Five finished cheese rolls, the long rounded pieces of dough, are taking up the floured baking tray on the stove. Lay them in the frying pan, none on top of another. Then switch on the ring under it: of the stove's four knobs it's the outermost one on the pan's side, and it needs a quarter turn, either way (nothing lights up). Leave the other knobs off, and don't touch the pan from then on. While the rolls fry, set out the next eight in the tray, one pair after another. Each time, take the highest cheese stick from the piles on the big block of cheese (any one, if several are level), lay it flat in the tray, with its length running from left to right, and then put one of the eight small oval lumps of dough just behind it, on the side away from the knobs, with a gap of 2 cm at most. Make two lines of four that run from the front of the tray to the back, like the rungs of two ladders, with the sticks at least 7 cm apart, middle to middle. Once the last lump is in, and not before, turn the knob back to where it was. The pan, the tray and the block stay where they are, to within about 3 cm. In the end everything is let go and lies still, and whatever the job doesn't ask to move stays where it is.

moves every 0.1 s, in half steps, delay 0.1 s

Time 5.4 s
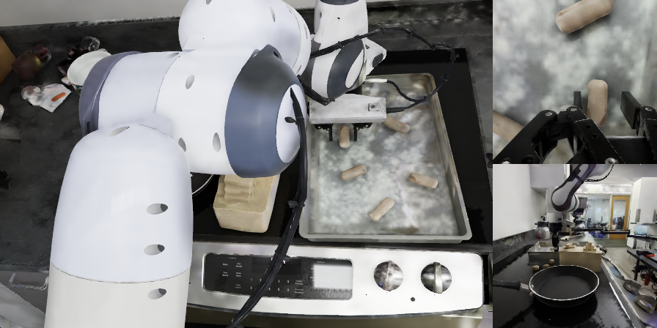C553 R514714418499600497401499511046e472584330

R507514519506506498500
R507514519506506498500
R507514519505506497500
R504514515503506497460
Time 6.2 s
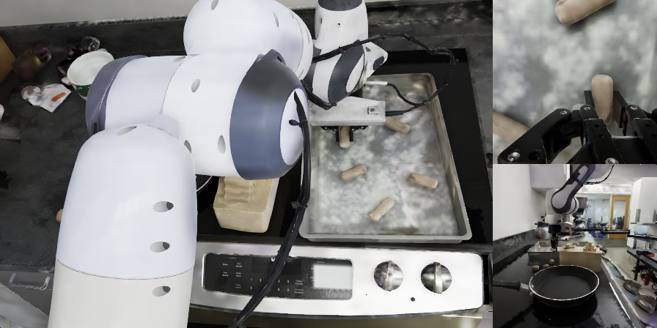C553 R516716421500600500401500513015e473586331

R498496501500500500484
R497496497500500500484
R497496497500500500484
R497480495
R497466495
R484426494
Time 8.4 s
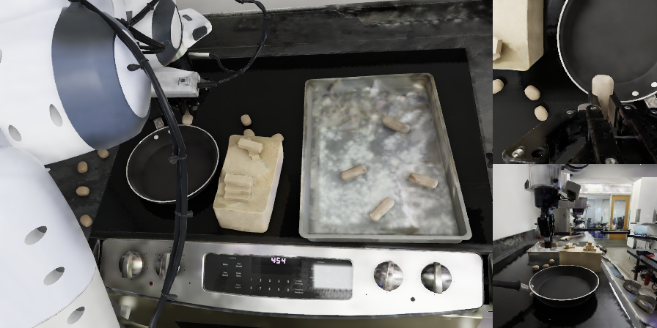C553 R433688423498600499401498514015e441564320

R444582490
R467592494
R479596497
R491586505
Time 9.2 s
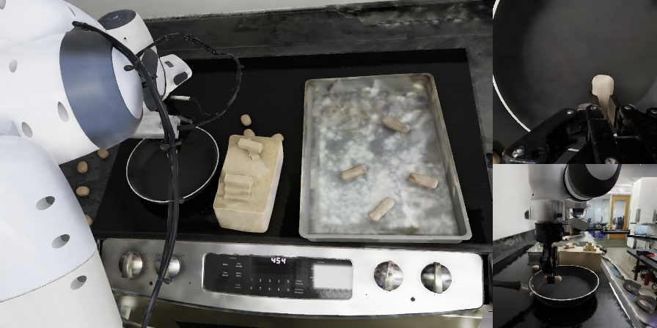C553 R423711421499600499401499514015e436574327

R505518511
R505510503
R505506495
R505502495
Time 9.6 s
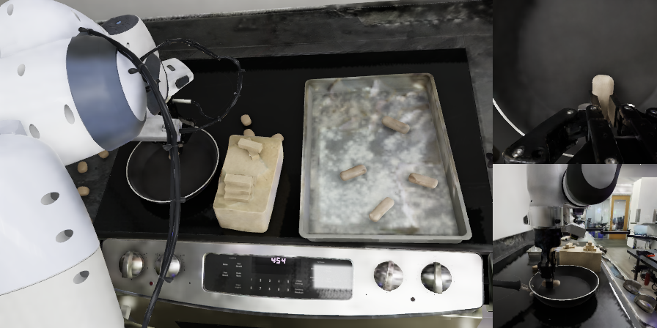C553 R423714422499600499401499514015e435577329

R505502495
R505500495
R505500495
R504500493
R504500493
R504500493
R502500493
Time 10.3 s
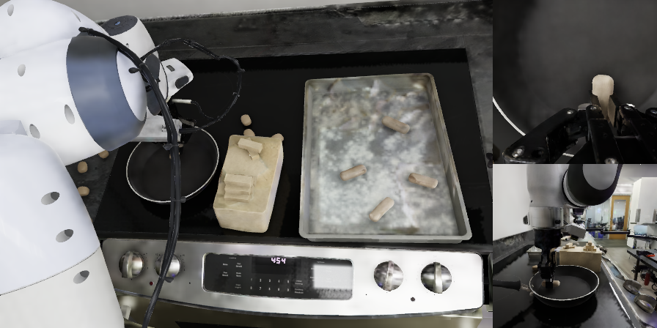C553 R423714422500600499401500514015e435577329

R502500493
R503498495
R501496496
R501496498
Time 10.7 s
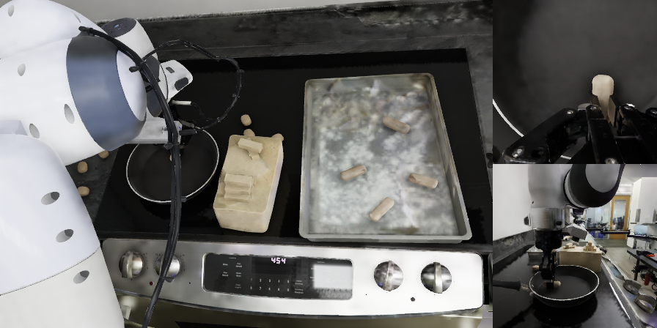C553 R423714421501600499401501513015e435577329

R501494498
R501494498
R501496498
R501496498
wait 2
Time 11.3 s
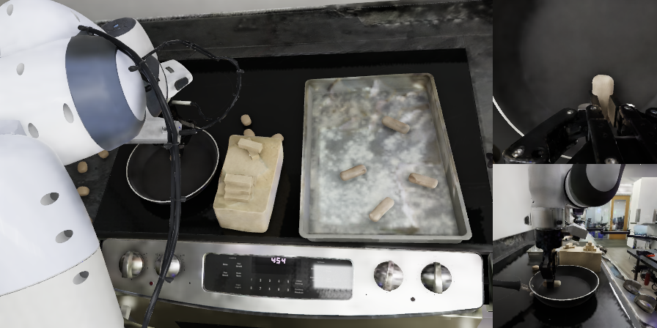C553 R423714421501600500401501513015e435576329

hold
hold
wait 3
R498500501500500500514
R501500502500500500513
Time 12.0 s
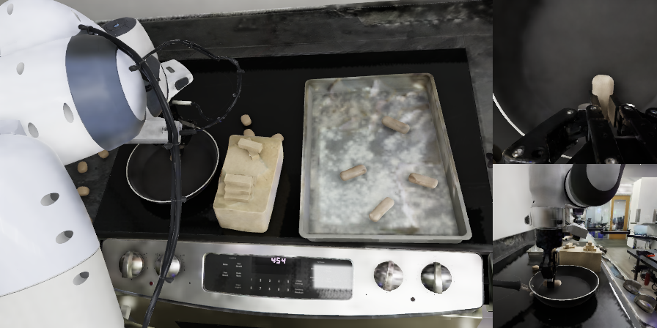C553 R423714421500600499401500513015e436576329

R501482502500500500513
R501466502500500500506
R500426500500494500518
R503394495498490501518
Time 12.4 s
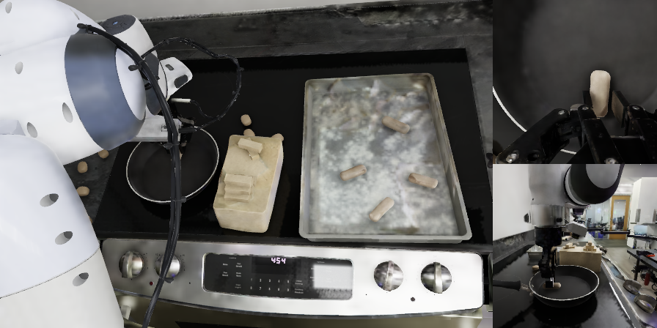C553 R423710422500600501401500513030e436574327

R528382490496484501516
R554384485496480501507
R604410485496472501500
R640436483496466499500
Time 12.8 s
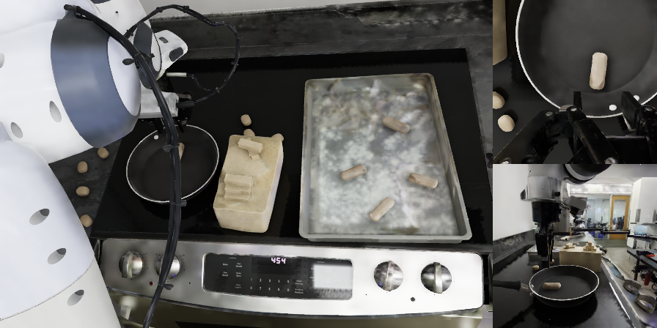C553 R427695424500600502400500508046e439567323

R667468482494460500500
R674488484494456500500
R672504487494452502500
R667512490494450502500
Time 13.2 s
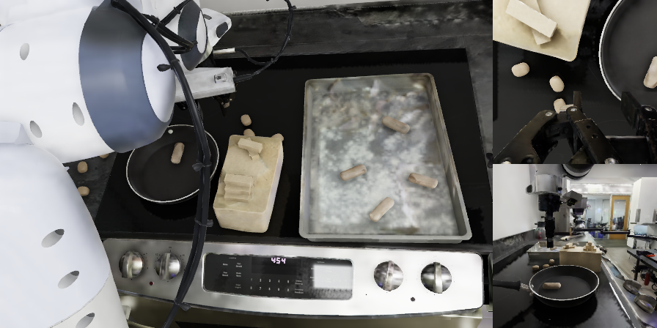C553 R457689422501600501401501488046e450562319

R664516495496448501500
R664522501497446503500
R664526508497446503500
R666530517497446503500
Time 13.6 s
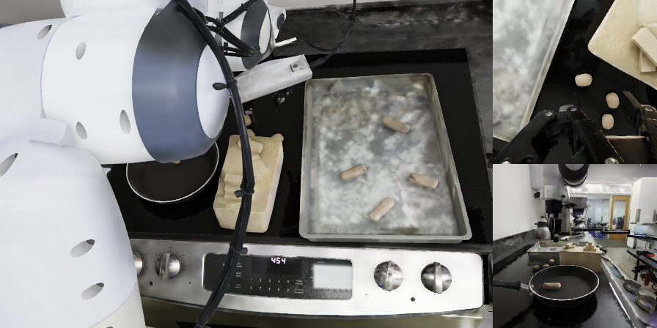C553 R480690420501600501405501468046e460563319

R669534521497448503500
R670536525497448503500
R671538527497452503500
R671540528497454503500
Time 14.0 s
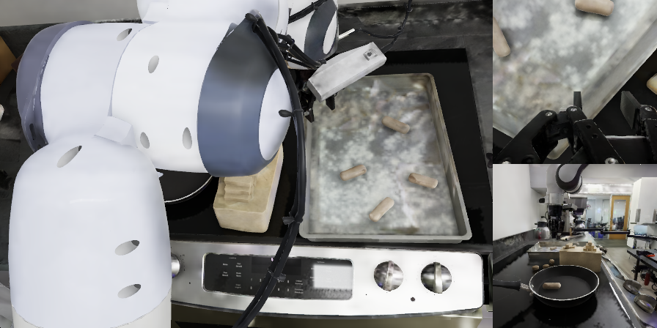C553 R507692418501600501415501447046e471568320

R657544530499458502500
R645550531499464502500
R614554531499470502500
R587556530499476502500
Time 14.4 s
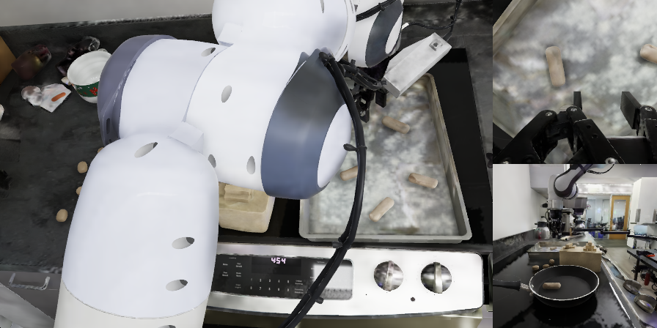C553 R534697418501600500427501432046e483579323

R561558533499480502500
R544560534499482502500
R528562534499486502500
R517562531499488502500
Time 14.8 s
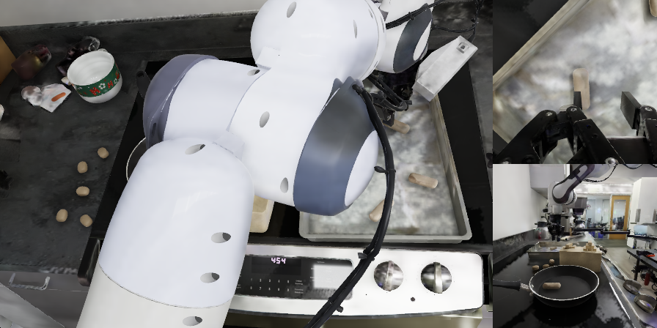C553 R542703420501600500431501428046e488588325

R509554527499490502500
R504544522499490502500
R502526514499492502500
R500512506499492502500
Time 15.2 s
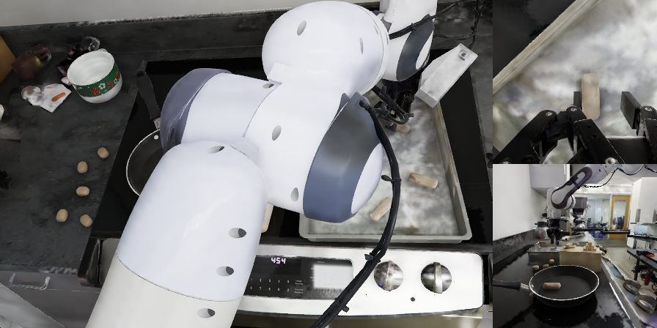C553 R543709422501600500431501427046e489593326

R499506504499492502500
R499506504499492502500
R499506504499492502500
R498506507499492502500
R498506507499492502500
R498506507499494502500
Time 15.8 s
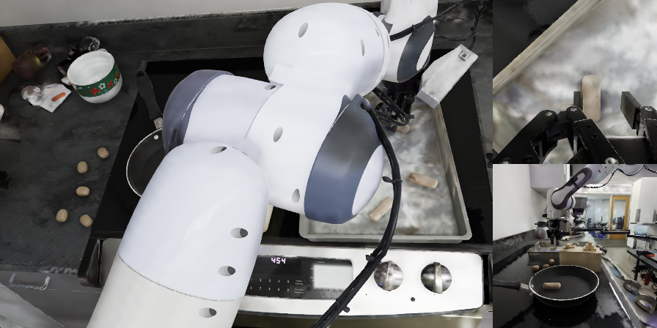C553 R543709421501600500433501426046e489594326

R500508506
R500510506
R499508504
R499506504
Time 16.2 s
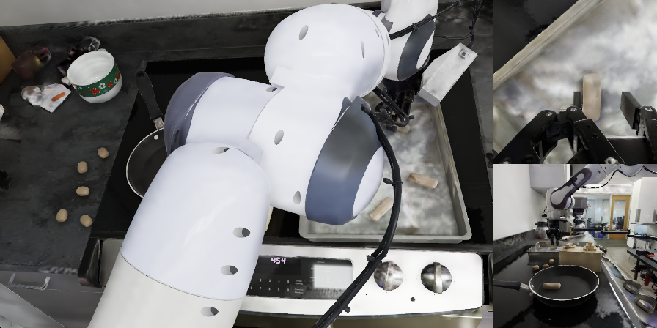C553 R543710422500600499434500425046e489595327

hold
hold
R498496501
R496496499
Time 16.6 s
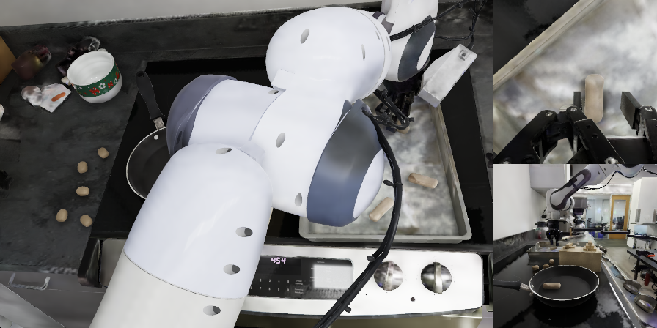C553 R544710422500600499434500425046e489596327

R496498499
R496498499
R498498499
R497498497
R497498497
hold
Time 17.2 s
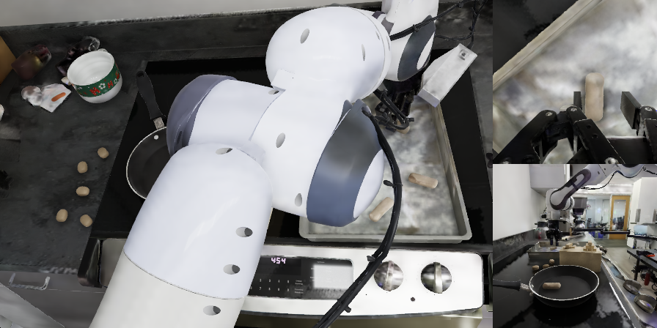C553 R543710423500600500434500425046e489596327

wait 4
R499498496
R501498504500494500500
R505498511500488500500
R505512511500488500500
R505526511500492500500
R505534511
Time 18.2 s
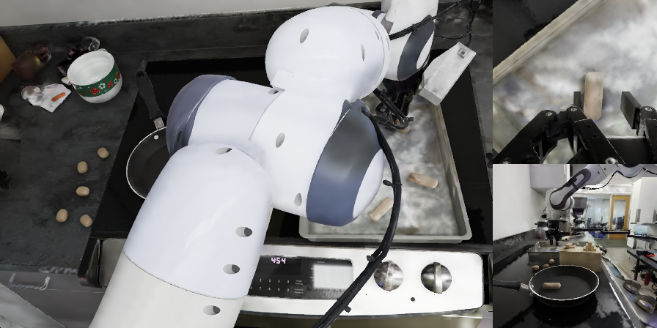C553 R543710423500600499438499422046e489597327

R508538512
R509530516
R511520518
R512514520
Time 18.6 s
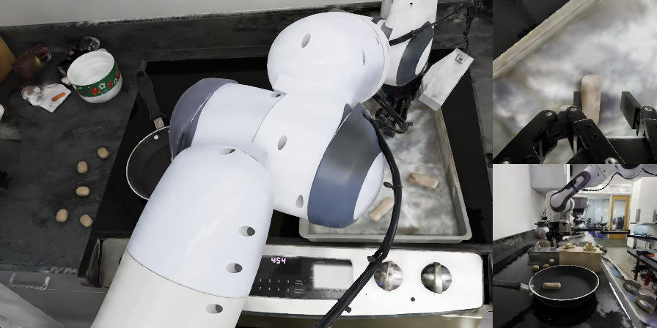C553 R542714422499600498438498421046e489598328

R512510520
R511510518
R511510518
R510510516503500497460
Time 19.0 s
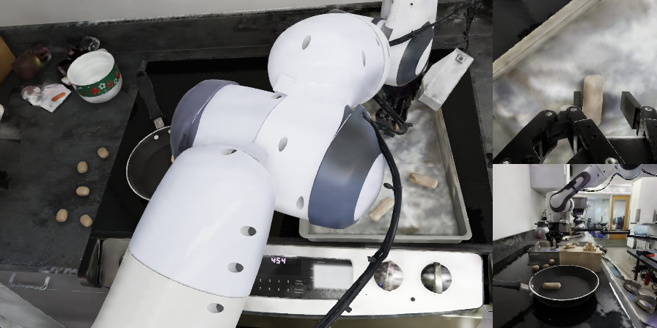C553 R543714423499600499438499421046e490600328

R508508512501500498460
R506504509501500498460
R503500505502500499466
R502496501500500500475
